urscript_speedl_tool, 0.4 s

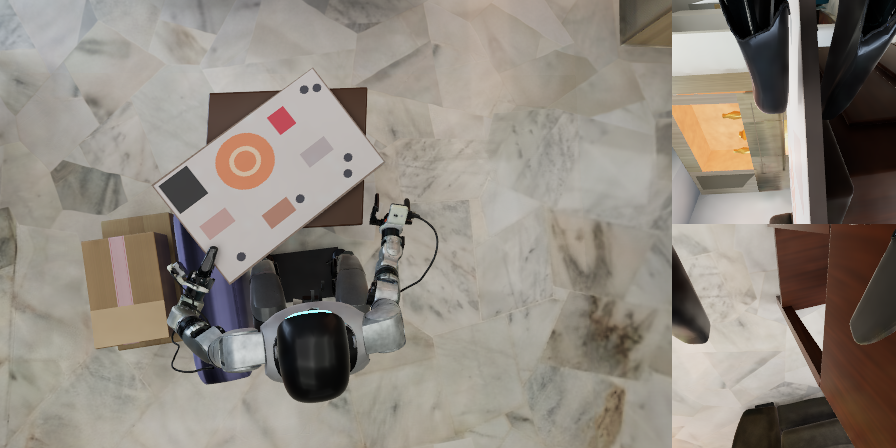R 237 1351 165, 9 44 89, -99 -5 13, 78. L -237 1255 19, 40 0 92, 1 100 0, 21. Camera 2010, 6 100 7, 100 -6 0

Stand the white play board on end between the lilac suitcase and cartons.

speedl(in_tool([0.000, 0.000, 0.000, 0.00, 0.00, 0.00]), a=5) # right
rq_move(0) # right
speedl(in_tool([0.000, -0.005, 0.029, -0.01, 0.11, -0.02]), a=5) # left
rq_move(255) # left
